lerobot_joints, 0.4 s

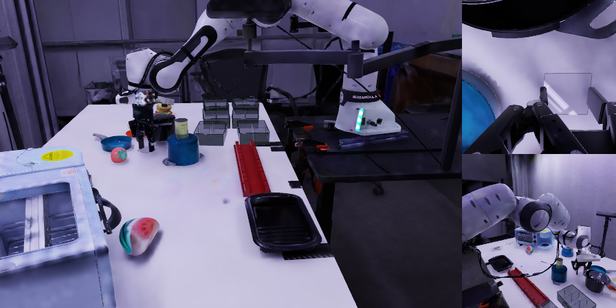R joints -9 63 11 -69 -13 132 -48, 746 -12 20, 0 0 -100, -80 59 0, 48. Camera 500 1313 534, -4 -92 -38, -100 5 0
{"j1.pos": -8.8, "j2.pos": 63.4, "j3.pos": 11.3, "j4.pos": -69.0, "j5.pos": -13.3, "j6.pos": 132.4, "j7.pos": -47.8, "grip.pos": 55}

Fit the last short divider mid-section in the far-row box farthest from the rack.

{"j1.pos": -9.8, "j2.pos": 54.8, "j3.pos": 12.3, "j4.pos": -74.4, "j5.pos": -12.3, "j6.pos": 129.3, "j7.pos": -47.0, "grip.pos": 40}
